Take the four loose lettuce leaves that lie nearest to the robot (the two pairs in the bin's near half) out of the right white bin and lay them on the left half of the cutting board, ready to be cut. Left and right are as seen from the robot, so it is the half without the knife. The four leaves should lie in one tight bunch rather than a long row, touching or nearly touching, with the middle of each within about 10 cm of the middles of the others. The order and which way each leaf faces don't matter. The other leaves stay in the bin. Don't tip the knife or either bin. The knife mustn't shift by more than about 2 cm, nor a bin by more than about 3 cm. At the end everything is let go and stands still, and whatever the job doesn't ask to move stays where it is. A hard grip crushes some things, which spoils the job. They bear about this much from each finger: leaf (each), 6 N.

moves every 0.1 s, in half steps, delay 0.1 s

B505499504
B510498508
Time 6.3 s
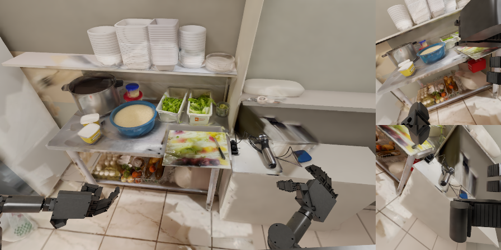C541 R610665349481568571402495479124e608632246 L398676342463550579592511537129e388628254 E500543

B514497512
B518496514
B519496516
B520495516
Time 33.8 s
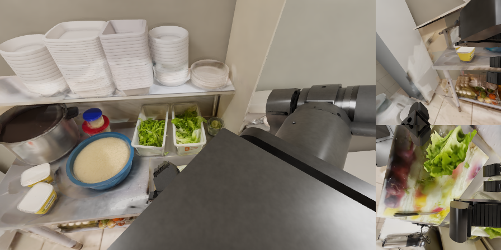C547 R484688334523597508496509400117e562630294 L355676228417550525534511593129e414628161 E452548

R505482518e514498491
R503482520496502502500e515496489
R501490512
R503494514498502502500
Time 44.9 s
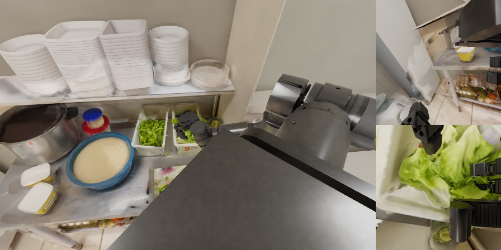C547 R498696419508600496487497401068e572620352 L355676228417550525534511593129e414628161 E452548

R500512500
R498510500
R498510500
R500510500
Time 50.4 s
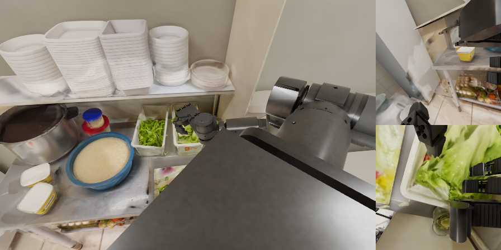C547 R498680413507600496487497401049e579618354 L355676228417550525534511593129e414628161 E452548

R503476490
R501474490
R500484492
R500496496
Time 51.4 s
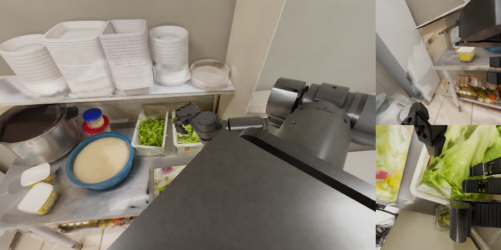C547 R499675404509600497489498401049e582618352 L355676228417550525534511593129e414628161 E452548

R526492349502494500500e528520459
R533486362496498504500e528516459
R529488411494502504500e519510473
R514494465e507504488
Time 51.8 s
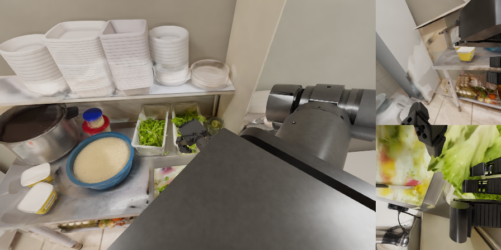C547 R505674376508600495491496400049e587621346 L355676228417550525534511593129e414628161 E452548

R502500494
hold
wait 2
R502506496e498504496
R503526486500502498500e493510482
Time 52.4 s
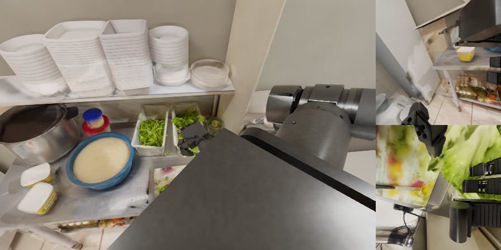C547 R505674375508600495491496400049e587622343 L355676228417550525534511593129e414628161 E452548

R503550472500506498500e484522465
R504570456500506498500e478528451
R503582440500506496500e473530439
R498582426e465530432
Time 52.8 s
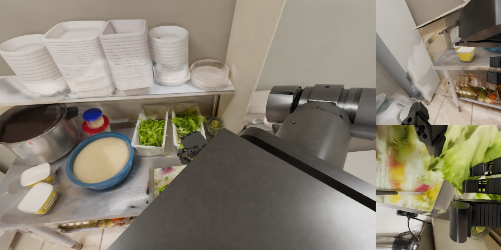C547 R506688367510599495487496401049e583626335 L355676228417550525534511593129e414628161 E452548

R492580412e462528426
R489572405e460522424
R483558407500496500500e460518428
R479546411500494502500e461512434
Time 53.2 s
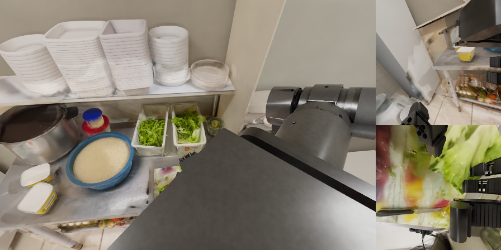C547 R504703347510599495488496401049e576631320 L355676228417550525534511593129e414628161 E452548

R478532421500494502500e465506444
R481522439500494502500e472504457
R488512463e483502475
R497504486e493500490
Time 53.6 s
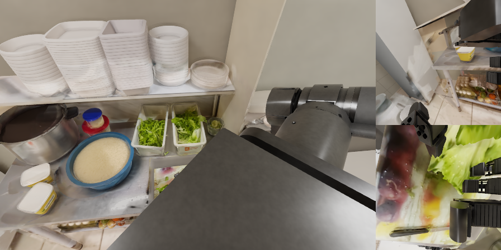C547 R500708334508600495491496400049e571632311 L355676228417550525534511593129e414628161 E452548

hold
hold
hold
hold
R500498500500500500540
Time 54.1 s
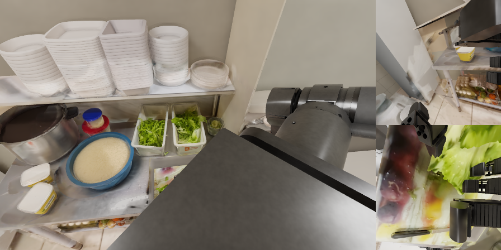C547 R500709334508600495491496400049e570632310 L355676228417550525534511593129e414628161 E452548

R498496500500500500540
R500494500500500500540e515496475
R500490500500500500539e522496467
R500484498500500502523
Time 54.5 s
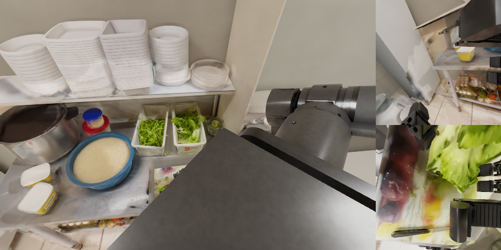C547 R500707334508600495491496400111e572632308 L355676228417550525534511593129e414628161 E452548

R500480498500500502507
R500474502
R500472504e521494477
R500474504e523492471
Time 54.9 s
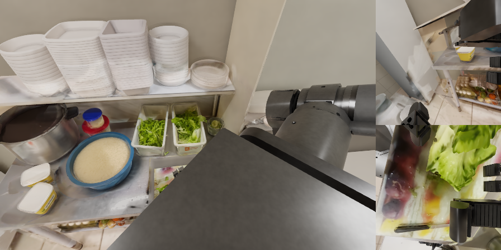C547 R500702335508600496491496400117e576631306 L355676228417550525534511593129e414628161 E452548

R502474504
R502472504
R500478504
R502480508498502498500e513494481
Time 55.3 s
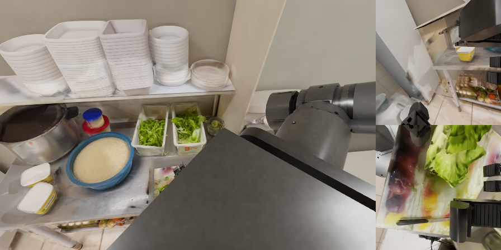C547 R500697335507600495491496400117e580630303 L355676228417550525534511593129e414628161 E452548

R501478514e515494479
R501478514
R501478516
R503478518498502500500
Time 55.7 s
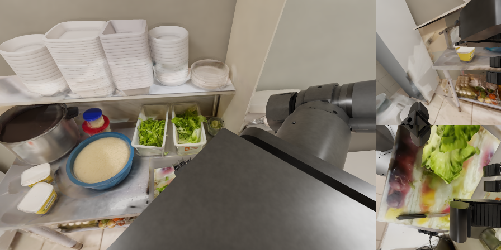C547 R500692338508600495490495401117e582630301 L355676228417550525534511593129e414628161 E452548

R501480514
R501484516e508496490
R503486520498502500500e508496490
R503484522
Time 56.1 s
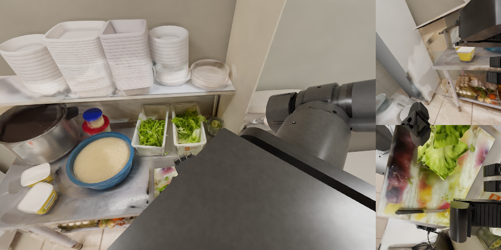C547 R501688342509599493489494401117e584629302 L355676228417550525534511593129e414628161 E452548

R501484522498502500500
R503484522
R501486520
R501486518498502500500
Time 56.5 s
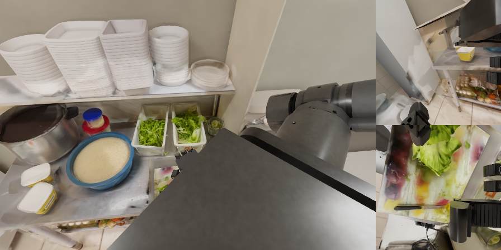C547 R502685347509599492488493401117e585629303 L355676228417550525534511593129e414628161 E452548

R503484520
R503484522498502500500
R503484522
R501484522498502500500
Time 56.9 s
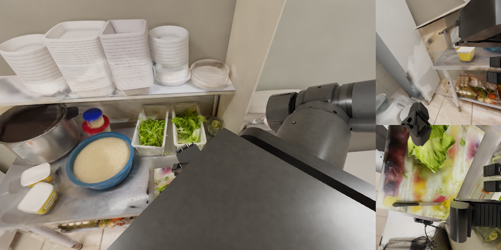C547 R502682351509599490486491401117e585629305 L355676228417550525534511593129e414628161 E452548

R501486518
R501480510
R502474508
R500472506498502500500
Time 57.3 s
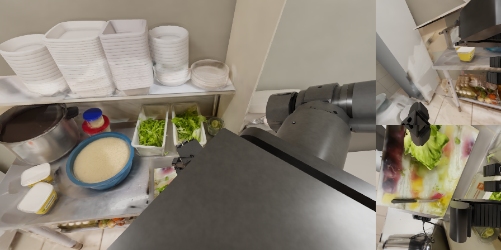C547 R502677354509599490486491401117e585629306 L355676228417550525534511593129e414628161 E452548

R500474506
R500474506
R500478506
R500490502
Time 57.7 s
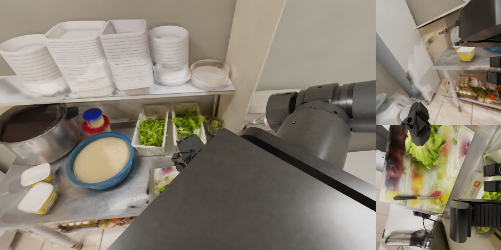C547 R503672356510599489485490402117e585629307 L355676228417550525534511593129e414628161 E452548

hold
hold
hold
R498502506e500500506
R495514520500496496500e499502522
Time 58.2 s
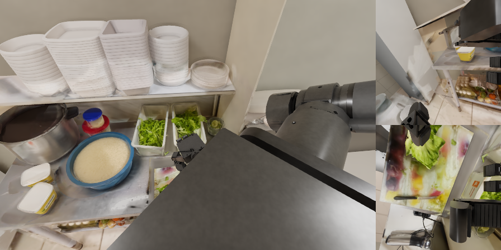C547 R502672356509599489485490402117e585629309 L355676228417550525534511593129e414628161 E452548

R492528540502490494500e498502542
R491538562502490492500e497500558
R498542584501492490500e492496572
R503540604498496492500e492492580
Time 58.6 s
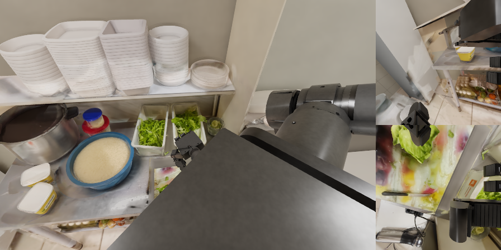C547 R501680368516598490491492401117e584629319 L355676228417550525534511593129e414628161 E452548

R510534619496502494500e490486584
R516520627494506498500e492480584
R519506629494512502500e492476576
R520494621494514506500e493476568
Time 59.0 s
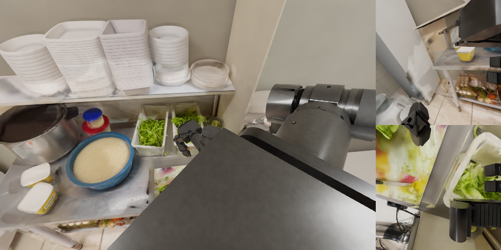C547 R504685395518597486486488402118e582626335 L355676228417550525534511593129e414628161 E452548

R516482609493514510500e495476558
R512480581495512510500e496480540
R508484548500506506500e499488524
R503494518e499496510
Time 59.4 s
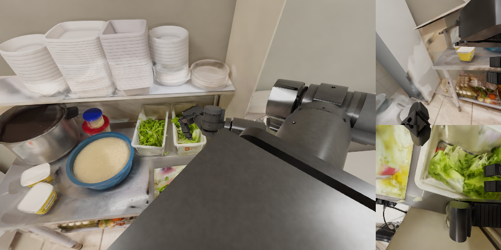C547 R507681414511598482479485403118e581622345 L355676228417550525534511593129e414628161 E452548

hold
hold
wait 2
R498494494490508509500
R497488488481516521500
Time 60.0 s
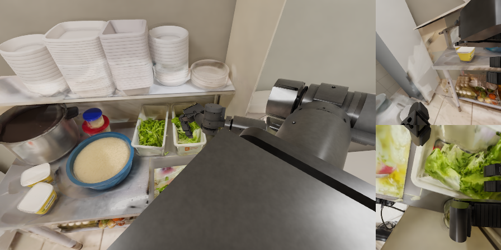C547 R507682413507597479477481405118e582621346 L355676228417550525534511593129e414628161 E452548

R499486486481518525500
R499484486483518525500
R503488486483516525500
R505490486483514525500
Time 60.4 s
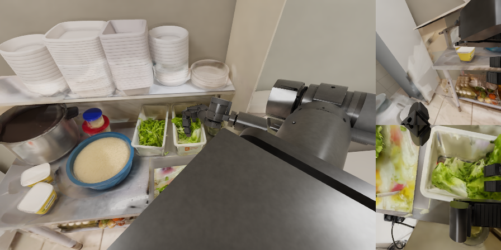C547 R507678410484593466470463412118e585621344 L355676228417550525534511593129e414628161 E452548

R509496486483514525500
R509500486485514527500
R509514490489508519500
R508526492493504510500
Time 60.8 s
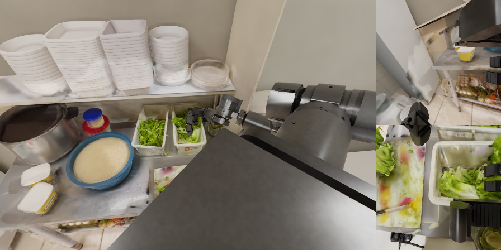C547 R508678408465584459471448420118e589620341 L355676228417550525534511593129e414628161 E452548

R508528494496504508500
R504518496498502506500
R504518498e508494506
R502524500e503496510
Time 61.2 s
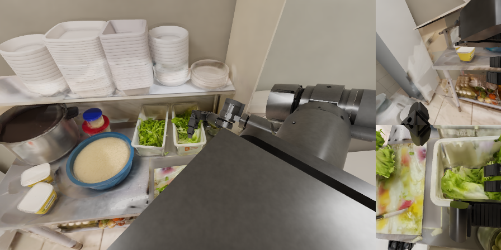C547 R509683407460581457472445422118e591621338 L355676228417550525534511593129e414628161 E452548

R504528502
R504528500
R502520500
R502514500
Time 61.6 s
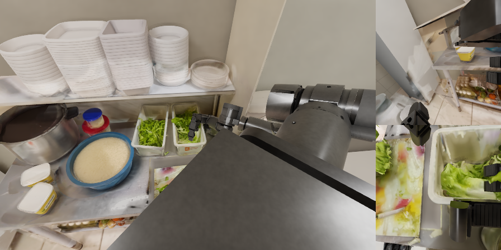C547 R511689407461582457471445421118e591621339 L355676228417550525534511593129e414628161 E452548

R504514500
R504514500
R500514500
R488506499e493500510
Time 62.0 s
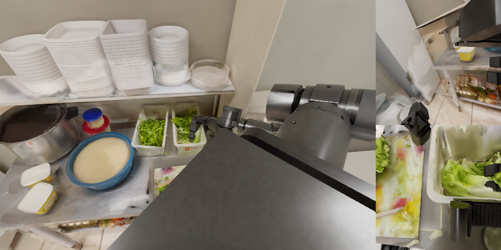C547 R511691407461582457471445421118e590621338 L355676228417550525534511593129e414628161 E452548

R476500497e487502511
R476500495
R476500497
R474500497
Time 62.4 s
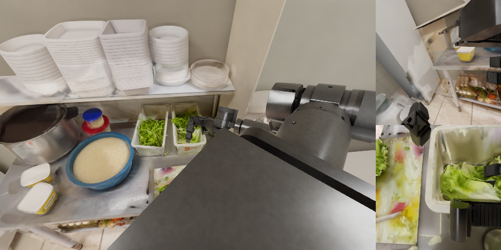C547 R506691407461582458471446421118e586622339 L355676228417550525534511593129e414628161 E452548

R476500495
R476502495
R474500497
R476500497
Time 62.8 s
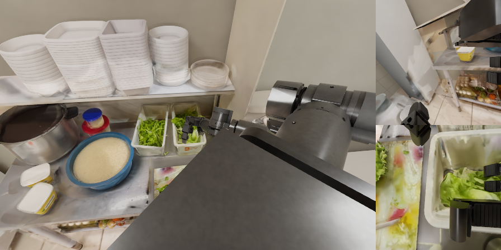C547 R500691406461582458472446421118e582624339 L355676228417550525534511593129e414628161 E452548

R474500495
R474500495
R474500495
R488500499
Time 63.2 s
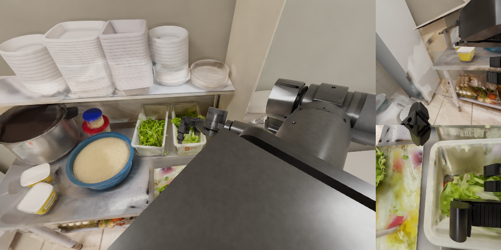C547 R495691405461582458472446421118e578625339 L355676228417550525534511593129e414628161 E452548

hold
R500492500
R500486500
R496486506500500496500
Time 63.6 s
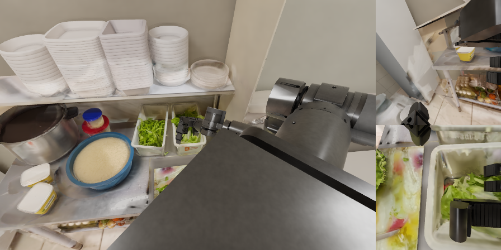C547 R494690405460581458472445421118e576625340 L355676228417550525534511593129e414628161 E452548

R491486512501500490500
R487492513499500486500
R485496515499500484500
R485500517501500482500
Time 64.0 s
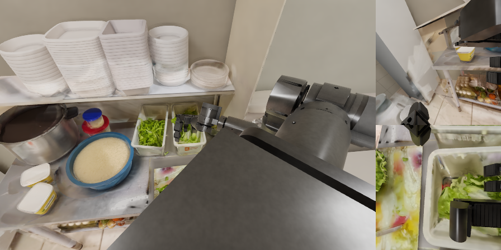C547 R493688408469585457466448421118e571624344 L355676228417550525534511593129e414628161 E452548

R485502519501500482500
R485506517501500484500
R485508515501500486500
R492514510501500490500
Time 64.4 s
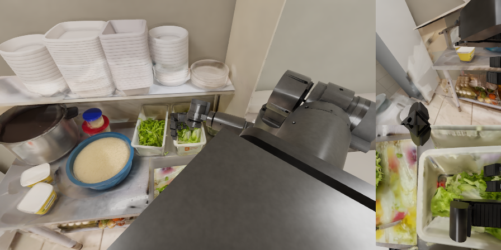C547 R490690411480588458460453421118e563622348 L355676228417550525534511593129e414628161 E452548

R496518506
R498516502
R500514500
R501506488
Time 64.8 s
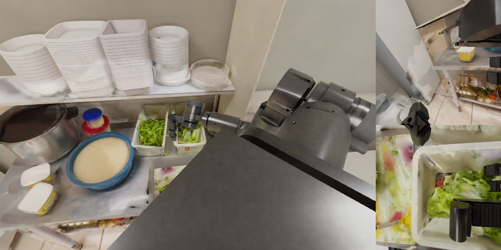C547 R489693412482589458459454421118e559622348 L355676228417550525534511593129e414628161 E452548

R503500476
R503500480
R503502480
R503502476
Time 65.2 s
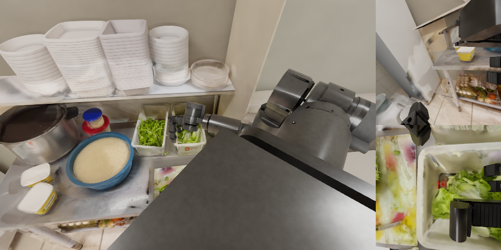C547 R489693408482589458459455421118e560623346 L355676228417550525534511593129e414628161 E452548

R503500482
R502500492
hold
R500494500
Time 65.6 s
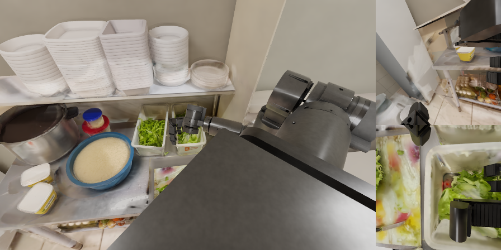C547 R490693406482589458459455421118e561624345 L355676228417550525534511593129e414628161 E452548

R500486504
R500480502
R500474500
R500474500
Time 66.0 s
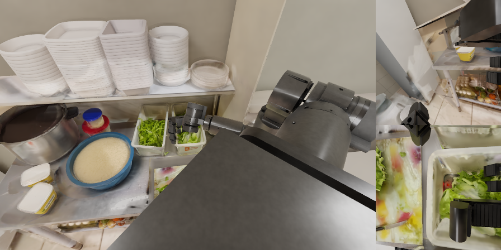C547 R489689405482589458459454421118e562624345 L355676228417550525534511593129e414628161 E452548

R500474502
R500472500
R500472500
R500474500
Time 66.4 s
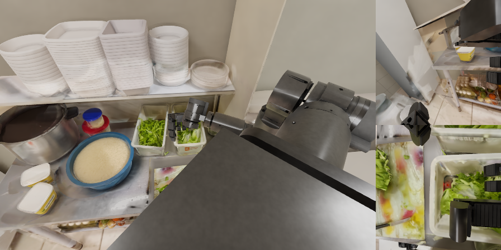C547 R490684405482589458459454421118e563623346 L355676228417550525534511593129e414628161 E452548

R500478500
R500490500
hold
hold
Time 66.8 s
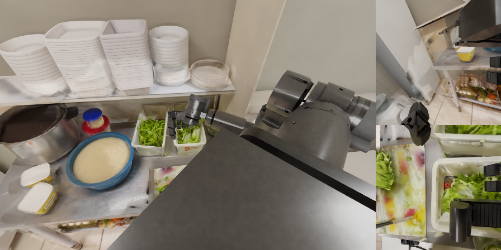C547 R490681405482589458459454421118e563623347 L355676228417550525534511593129e414628161 E452548

hold
R505504510506496496500e504498504
R520510533523490489500e519494513
R533516552537480484500e537490520
R537520554543468480500e547486522
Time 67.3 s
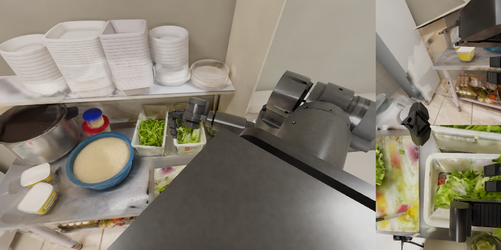C547 R493682412490595471463469412118e567621350 L355676228417550525534511593129e414628161 E452548

R530522540541460478500e549484525
R519520521533460482500e539484520
R510514508521472487500e525488513
R504504504508488494500e510496507
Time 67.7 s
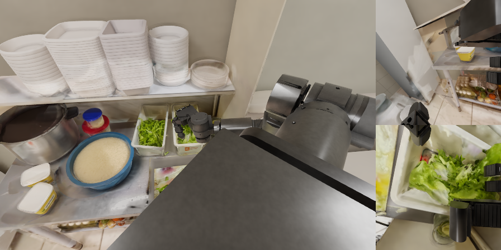C547 R498687417508600495486496401119e575619353 L355676228417550525534511593129e414628161 E452548

hold
hold
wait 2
R502502506500500500495
R503502514500500500495
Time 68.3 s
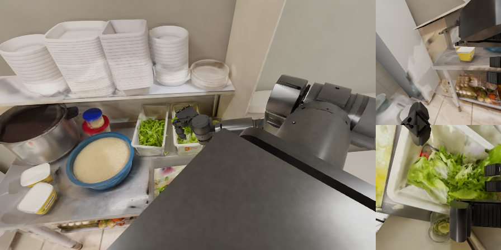C547 R498687417508600495488496401117e575618354 L355676228417550525534511593129e414628161 E452548

R501504510500500500493
R500504502500500500495
R500506500500500500493
R500508500500500500493
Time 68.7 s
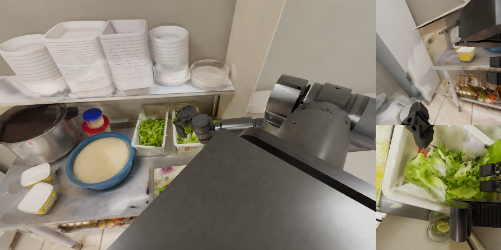C547 R498688419508600495487496401099e575618354 L355676228417550525534511593129e414628161 E452548

R500514500500500500493
R500520500500500500493
R500524500500498500493
R500526500500498500495
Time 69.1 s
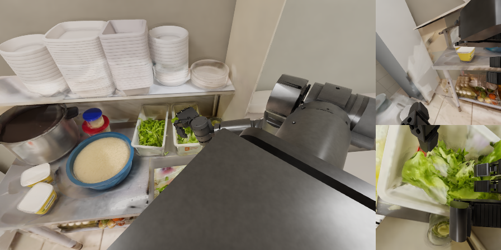C547 R498692419508600495488496401082e574619353 L355676228417550525534511593129e414628161 E452548

R500526500500500498493
R500524500500500500493
R498522500
R500520500
